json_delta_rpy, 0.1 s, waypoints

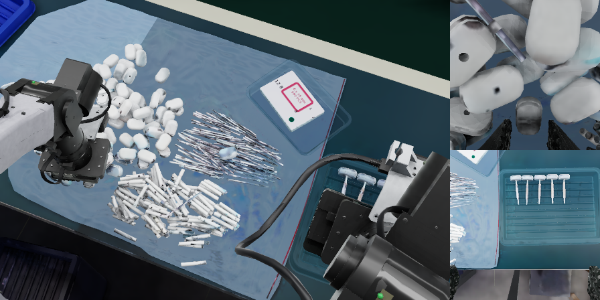R 273 -228 312, 48 -1 -88, -2 -100 1, 94. L 290 212 29, -1 0 -100, 25 -97 0, 29. Camera 66 -131 890, 38 15 -91, 37 -93 0

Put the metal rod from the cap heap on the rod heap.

{"right": {"position": {"x": 0.0, "y": 0.1, "z": 0.2}}, "left": {"position": {"x": 2.4, "y": 2.0, "z": 35.2}, "rotation": {"roll": 0.0, "pitch": 0.0, "yaw": -0.2}, "grip": 0.26}}
